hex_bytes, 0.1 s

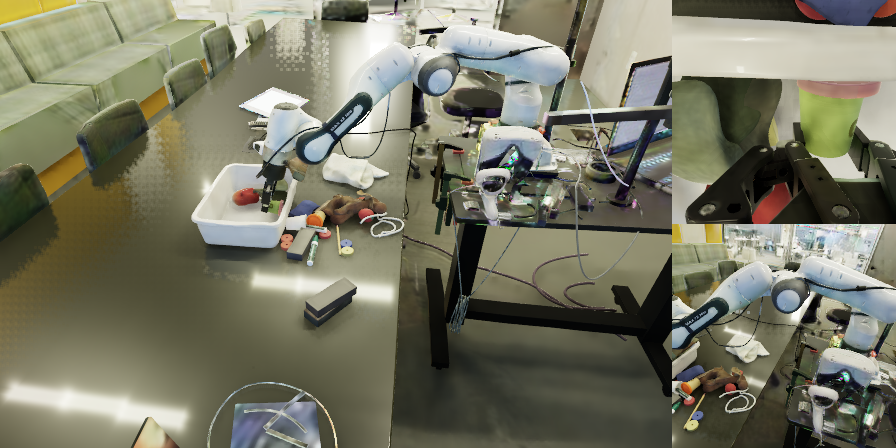R -228 792 1226, -26 97 -5, -5 -7 -100, 39. Camera 833, 0 58 82, 100 0 0

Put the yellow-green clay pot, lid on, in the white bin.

7F980B8057EA801810F07
